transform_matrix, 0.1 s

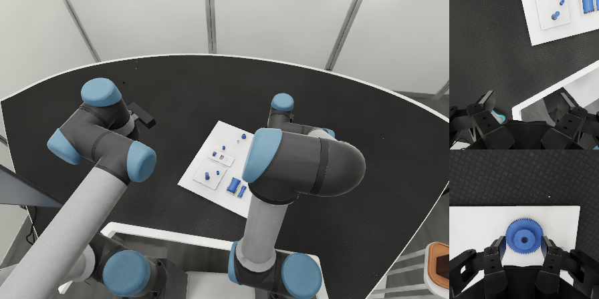R 541 -230 50, 0 0 -100, -44 -90 0, 49. L 328 246 327, 0 0 -100, -67 -75 0, 85. Camera -84 -46 1051, 52 2 -86, 2 -100 -2
right matrix: 0.896 -0.443 -0.004 0.541 -0.443 -0.896 0.003 -0.230 -0.005 -0.001 -1.000 0.050; gripper: 0.049
left matrix: 0.746 -0.666 0.001 0.328 -0.666 -0.746 -0.003 0.246 0.003 0.002 -1.000 0.327; gripper: 0.085

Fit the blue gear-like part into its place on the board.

right matrix: 0.896 -0.444 -0.005 0.540 -0.444 -0.896 0.002 -0.231 -0.006 0.000 -1.000 0.047
